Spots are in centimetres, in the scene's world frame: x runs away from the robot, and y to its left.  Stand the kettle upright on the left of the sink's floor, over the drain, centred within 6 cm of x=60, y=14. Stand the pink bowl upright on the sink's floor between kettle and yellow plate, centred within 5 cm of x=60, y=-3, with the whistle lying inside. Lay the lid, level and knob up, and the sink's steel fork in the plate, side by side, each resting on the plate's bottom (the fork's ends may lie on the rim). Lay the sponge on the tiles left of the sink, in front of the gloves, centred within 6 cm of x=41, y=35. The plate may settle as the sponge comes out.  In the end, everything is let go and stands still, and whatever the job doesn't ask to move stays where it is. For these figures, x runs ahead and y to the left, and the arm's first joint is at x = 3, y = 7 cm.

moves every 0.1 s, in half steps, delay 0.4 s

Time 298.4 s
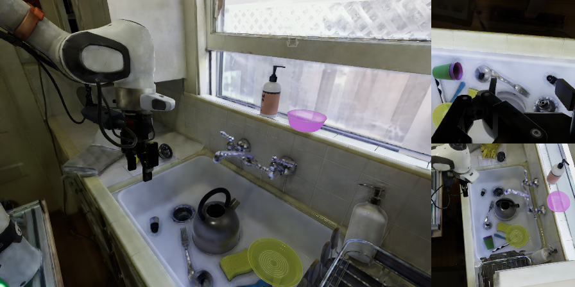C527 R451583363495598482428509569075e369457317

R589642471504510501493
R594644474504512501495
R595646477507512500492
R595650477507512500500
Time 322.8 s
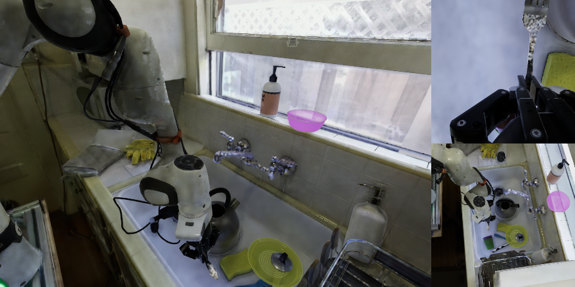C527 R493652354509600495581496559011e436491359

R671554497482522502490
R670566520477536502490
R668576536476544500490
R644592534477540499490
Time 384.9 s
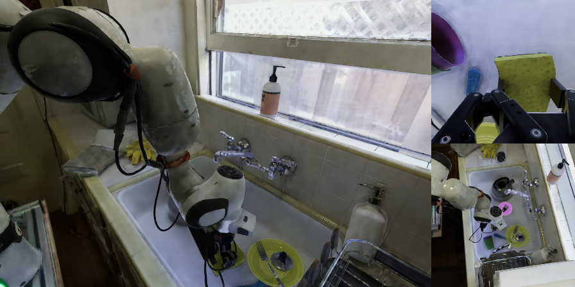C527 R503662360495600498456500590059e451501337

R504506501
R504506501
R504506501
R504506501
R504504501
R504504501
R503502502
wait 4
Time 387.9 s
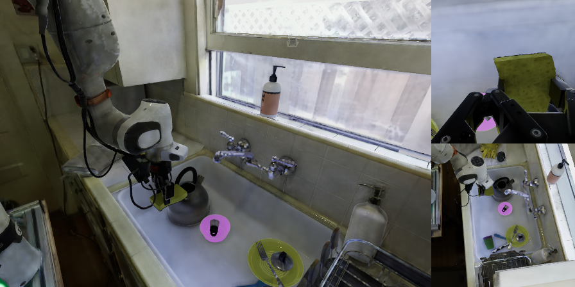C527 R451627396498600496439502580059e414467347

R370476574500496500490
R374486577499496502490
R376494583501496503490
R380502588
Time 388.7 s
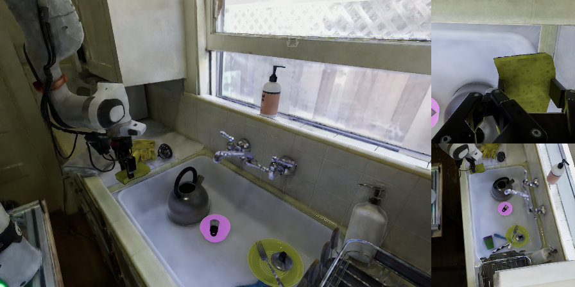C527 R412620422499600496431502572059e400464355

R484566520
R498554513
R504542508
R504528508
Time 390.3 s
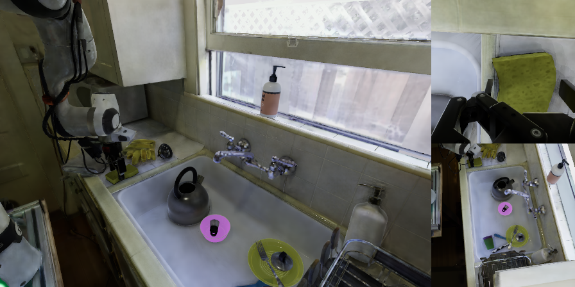C527 R395633435496600496429500571086e403474372

hold
hold
hold
hold
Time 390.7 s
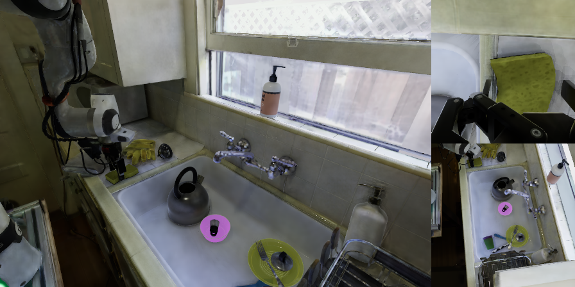C527 R395634435496600496430500571088e402474372

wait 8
R501460498
R499422497
R487384484
R475356466
R463348444
R456350429
R461374428
R470396434
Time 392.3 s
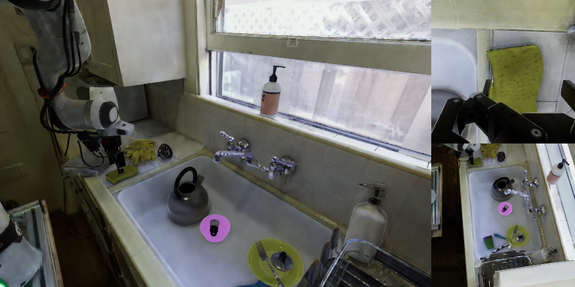C527 R394625437496600498431499572088e399470366

R483434450
R490466464
R491488477
R490500486498496506500
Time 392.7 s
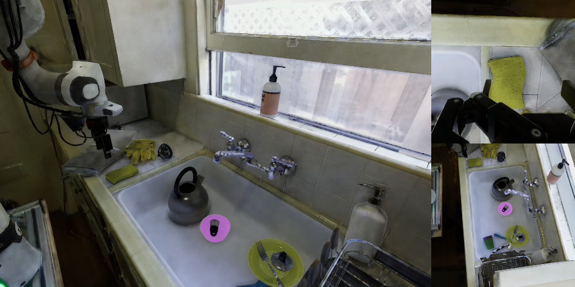C527 R388605432496600497431500572088e384460350

R487504491497496508500
R487502494499496509500
R489502498498496506500
R494500498
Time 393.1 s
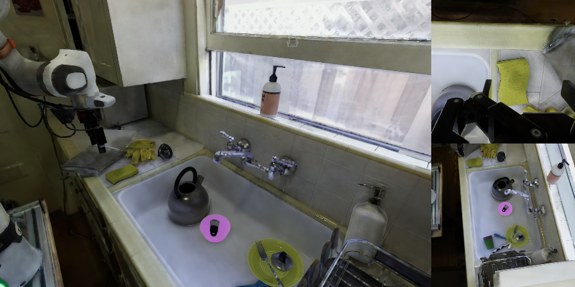C527 R388598428500600497431502572088e375457340

hold
hold
hold
hold
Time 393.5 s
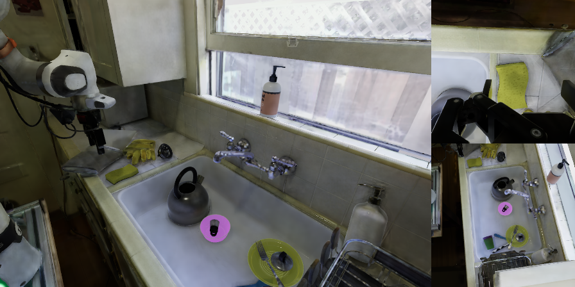C527 R387598427497600496430500571088e374457340

hold
hold
hold
hold
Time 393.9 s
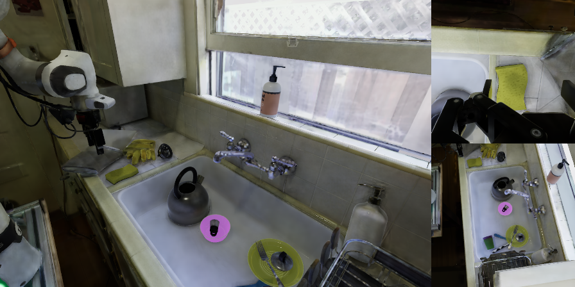C527 R386599427496600496429500571088e374457340

hold
hold
hold
hold
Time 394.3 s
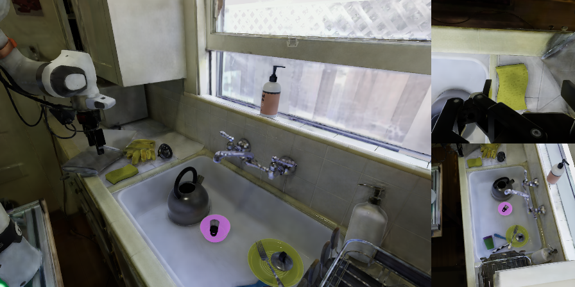C527 R386599426496600496429500571088e374457340

hold
hold
hold
hold
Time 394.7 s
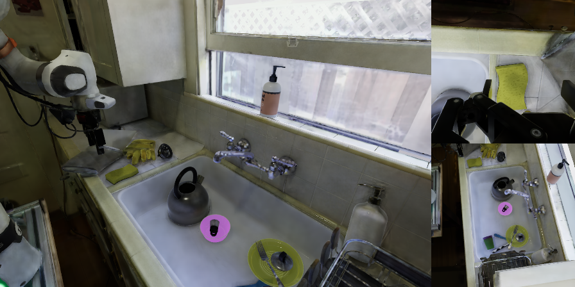C527 R386598427496600496429500571088e374457340

hold
hold
hold
hold
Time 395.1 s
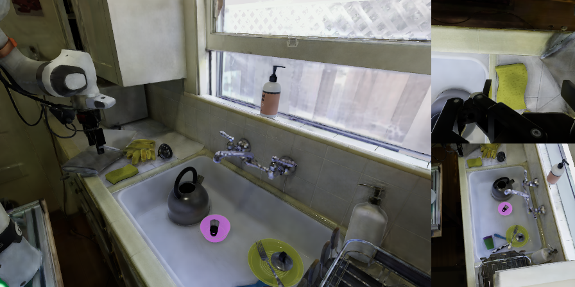C527 R386598427496600496429500571088e374457340

done
